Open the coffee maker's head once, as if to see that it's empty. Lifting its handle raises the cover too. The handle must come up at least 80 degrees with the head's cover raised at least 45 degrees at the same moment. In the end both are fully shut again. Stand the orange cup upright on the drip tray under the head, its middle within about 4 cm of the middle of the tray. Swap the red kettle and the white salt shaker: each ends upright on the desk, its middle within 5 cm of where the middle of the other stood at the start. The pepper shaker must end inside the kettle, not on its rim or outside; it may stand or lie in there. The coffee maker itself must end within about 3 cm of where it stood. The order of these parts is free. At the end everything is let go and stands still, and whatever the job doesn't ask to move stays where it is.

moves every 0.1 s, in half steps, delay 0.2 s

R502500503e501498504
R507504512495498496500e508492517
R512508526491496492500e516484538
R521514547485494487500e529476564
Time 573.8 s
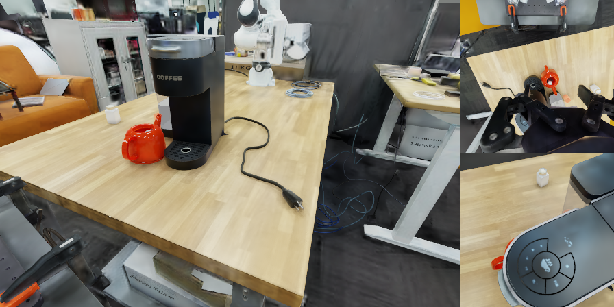C530 R435485359499600503418498557088e371404258

R528520572478492481500e543468593
R529530596476488478500e558464622
R525542622473484478500e570466648
R518558645473480478500e582474666
R505576665474478479500e591486685
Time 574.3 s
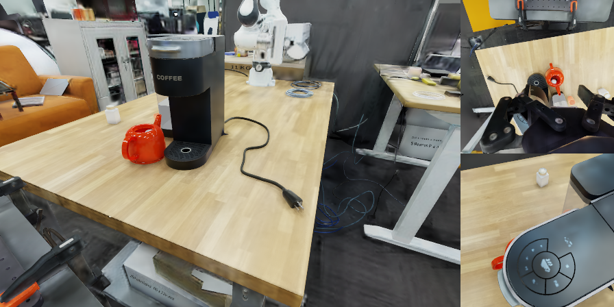C530 R437489368509599494415511552088e376401268

R489594683479474483500e599504694
R466612695483472488500e603524700
R443626702488470494500e605544702
R417638705492470499500e603566700
R395646702496470505500e600584693
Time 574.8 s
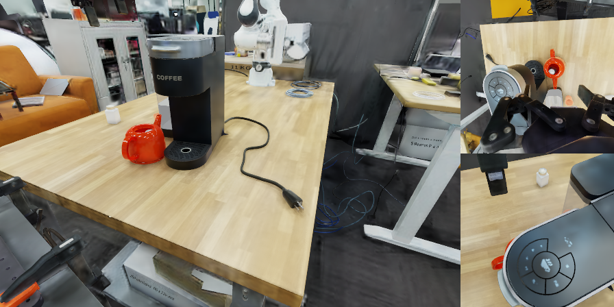C530 R434504395523596484410527534088e389400296

R379646694503474513500e598602680
R372642681507478520500e593616663
R367634668511484524500e585626647
R367622652514490527500e577630630
R372606636515496529500e566630613
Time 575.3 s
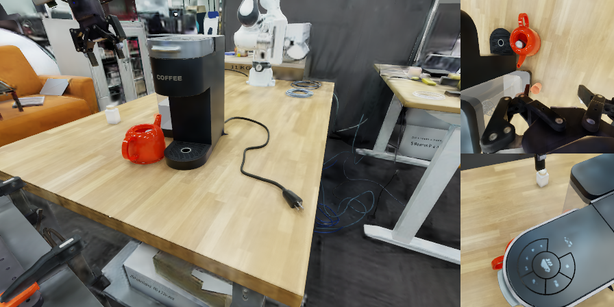C530 R411531427523597488404524514088e404413327

R383590620515500529500e557626595
R399574605514502527500e547618577
R417558589511504524500e537604562
R438542570507506520500e528586546
R460526553507506515500e520562533
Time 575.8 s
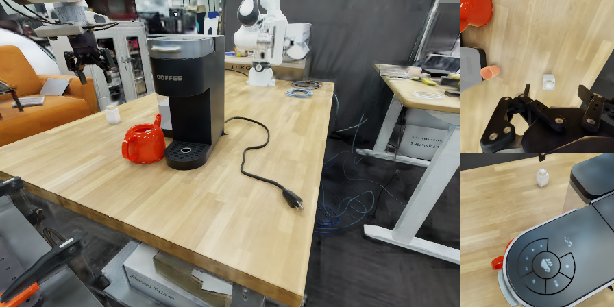C530 R387550447508600497401508509088e413432345

R481512537505506509500e515540519
R494502525504504505500
R499496518
R501496514
R501496512
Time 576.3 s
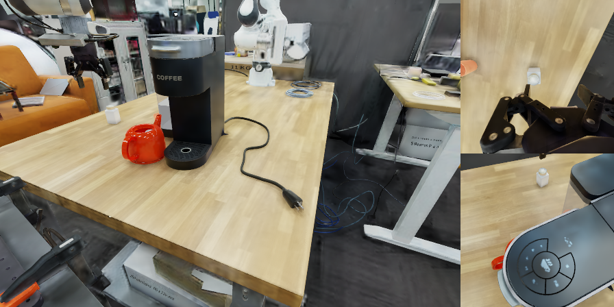C530 R380555453500600499401500511088e416441350

R502496509
R502498506
hold
hold
hold
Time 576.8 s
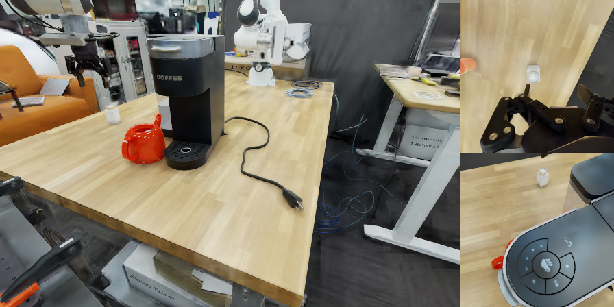C530 R380554455500600500401500512088e417442350

hold
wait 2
R524518495499498498491
R548536493499496498491
R545536493500496500494
R548556493500494500495
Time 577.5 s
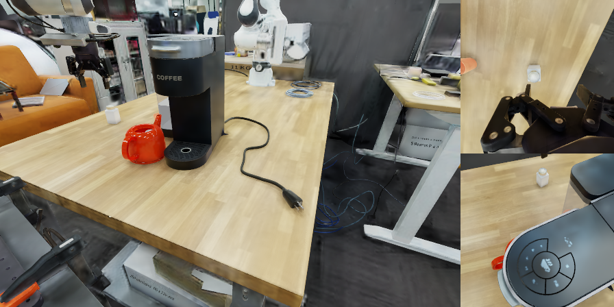C530 R381555455500600500401500512082e418443350

R542570496501492502495
R530562500501492502495
R517570502502492503500
R506576505504494502500
R502576509504494502500
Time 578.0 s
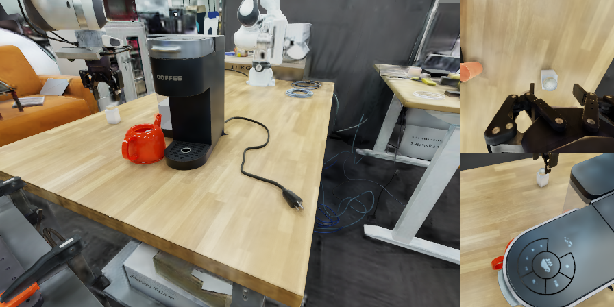C530 R389565453501600498401501512073e421447351

R500576510506494501500
R498554514504494499500
R497532515504496499500
R498512517504496499460
R499500516506496498460
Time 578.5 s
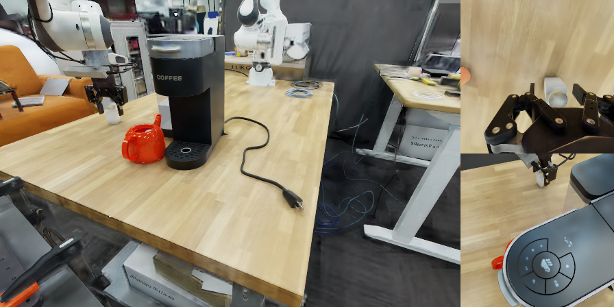C530 R390577451499600498401499511073e423454353

R501498514505496496460
R500500513503496498460
R502500509503496498460
R501500504502496499460
R507468492502498499467
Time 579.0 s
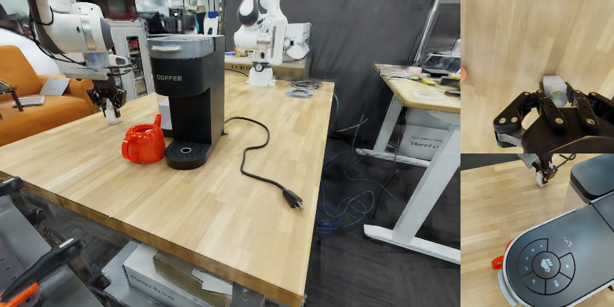C530 R390578453499600499401500511038e422455354

R511436481500498500467
R522414453500500500467
R530400421
R536398396
R540402381
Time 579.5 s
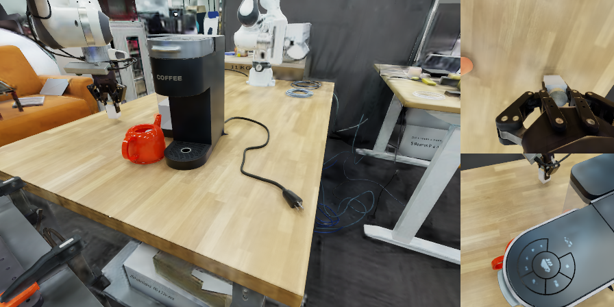C530 R391572454501600502400501509033e422451352

R527432401
R512458423
R497480447
R486490463
R486492473
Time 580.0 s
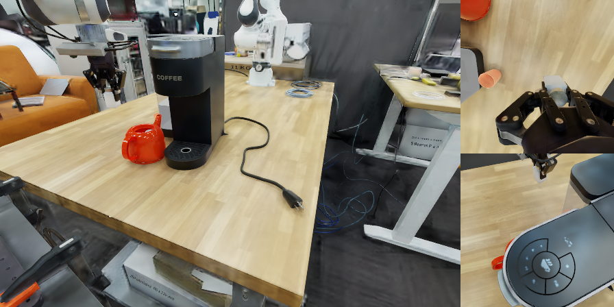C530 R398559443501600501400501510033e426437342

R492490476
R495488481
R500490487
R501494492
hold
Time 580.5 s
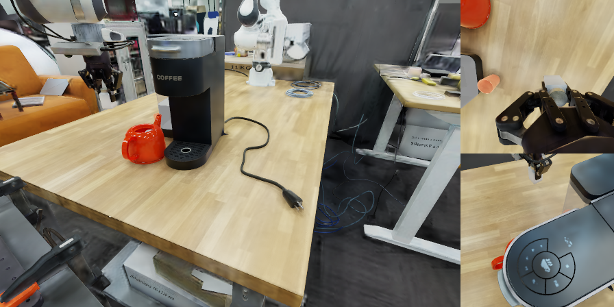C530 R397558440500600500400500510033e427435340

hold
R498502504
R498502504
R499500506
R498500504
R498502504
R499502506
R501502504
R501502504
R501502504
R501502504
R500502503
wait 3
R496506472
R493508442
R494508426
R498504406
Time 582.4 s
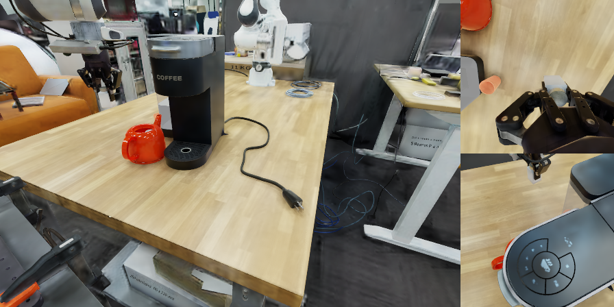C530 R396558438500600500400500509033e427433339

R503498392
R503494382
R503490399501504494490
R506490397501504492490
R507492394502504493490
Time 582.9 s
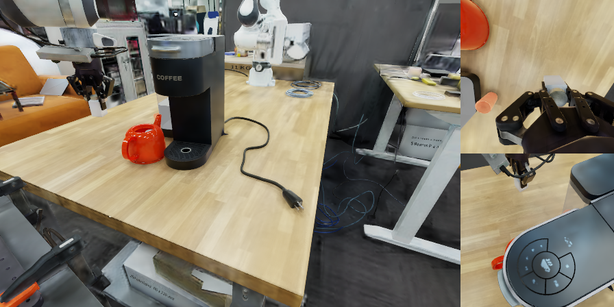C530 R394561425497600499400497508033e428429333

R505494385502504493490
R507494401502504493490
R516494399501502492490
R522494397501502492490
R526496389504502492490
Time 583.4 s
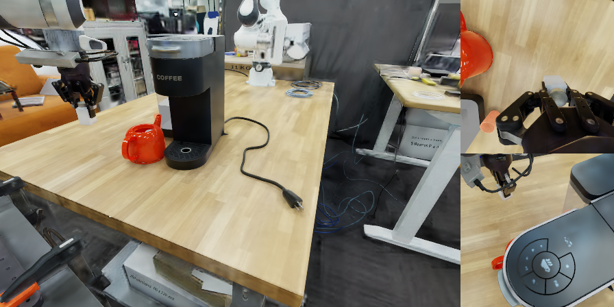C530 R393562410496600499400496508033e427421326

R525496405504502492490
R534498403504502492490
R541498403501502492490
R546498396501500492490
R541498413502498493490
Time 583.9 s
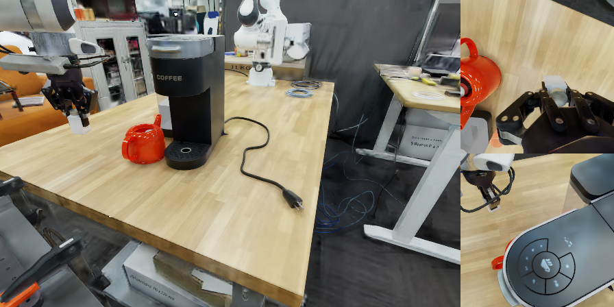C530 R397563395496600499401497510033e426416318

R550498414502498493490
R558500415502498493490
R566500412502496493490
R553500424502496493490
R557500426502496493490
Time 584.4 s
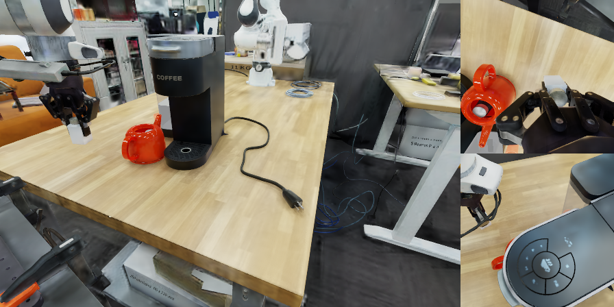C530 R405564383497600499401497511033e424411310

R561500428501496492490
R571502425501496492490
R558500435501496494490
R562502433
R565504430
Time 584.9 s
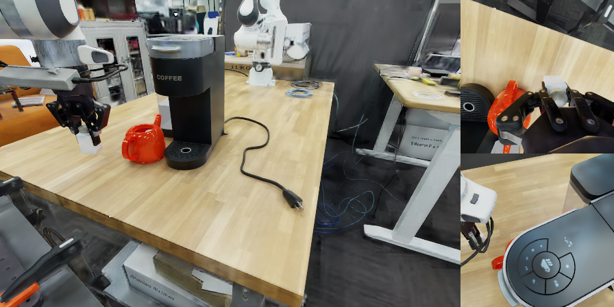C530 R417565372498600500401498511033e424409304

R571504425
R557504436
R552522440
R547538443
R529552455
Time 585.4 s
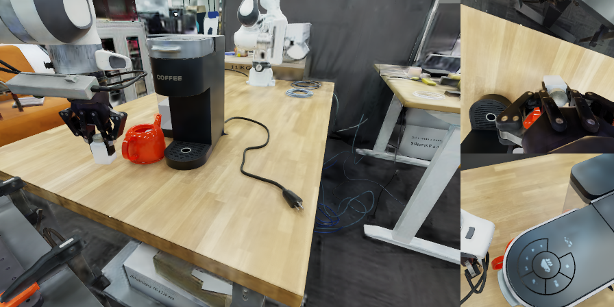C530 R430566363498600500401498510033e426408298

R505560476
R486556495
R482550506
R482534509
R486520508
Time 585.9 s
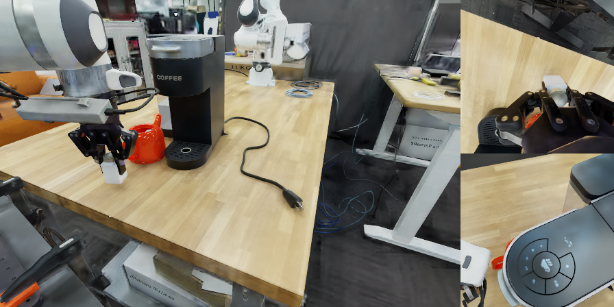C530 R436574356501600499400501508033e432412299

R486510505503504500533
R488504501503504500533
R487502500503502500533e508504494
R487500500503502500525
R488462504503502500516
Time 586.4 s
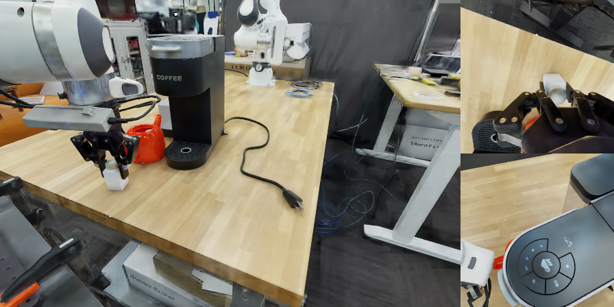C530 R436577357500600499400500509045e435415301

R490424507506504501507
R499404526514508499495
R513396530520510493495
R521416527521512489493
R521434527522514486500
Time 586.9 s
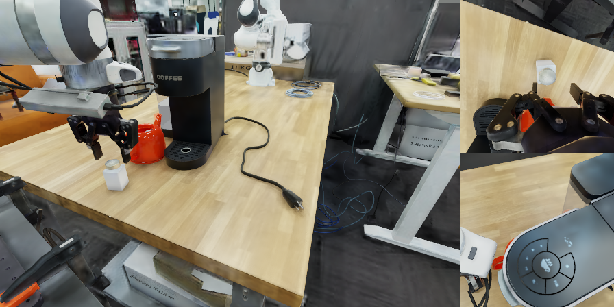C530 R434568364497600507401496513063e432412298

R519450528523514487494
R517454535521516489500
R513468520513512490500
R509480505505508491500
R508488494501504492500
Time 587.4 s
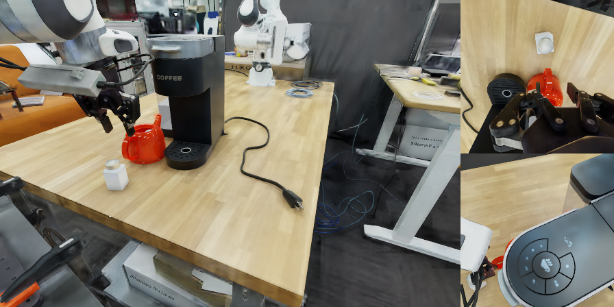C530 R436557374502597524402497521054e421406296

R507492490500502493500
R507494487498502494500
R506496485498502494500
R505496486
R503496490
